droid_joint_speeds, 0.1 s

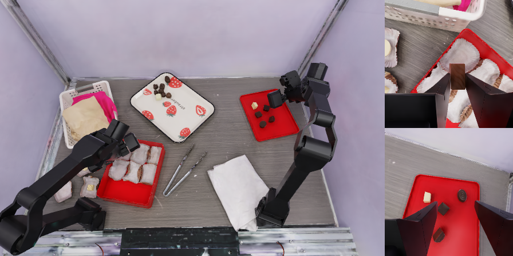R joints -22 112 85 -31 -24 -37, 473 -423 132, 60 20 -78, 36 -93 4, 50. L joints -28 68 46 -52 -15 -56, 227 235 102, 36 11 -93, 49 -87 9, 16. Camera -115 -48 920, 48 0 -88, -1 -100 0

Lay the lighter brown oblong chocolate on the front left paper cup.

[0.00, 0.00, 0.00, 0.00, 0.00, 0.00, 0.42, 1.56, -1.04, -0.40, -0.38, 0.58, 1.61, 0.88]
